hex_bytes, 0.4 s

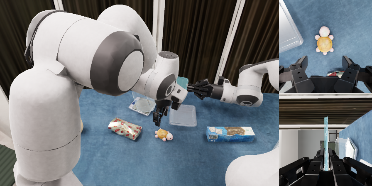R 259 694 851, -95 0 31, 0 100 0, 7. L 94 708 646, -1 100 1, -51 0 -86, 66. Camera 824, 0 65 76, 100 1 0

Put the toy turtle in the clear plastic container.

800800800800800800FFF8547ECABB80780C7DF392
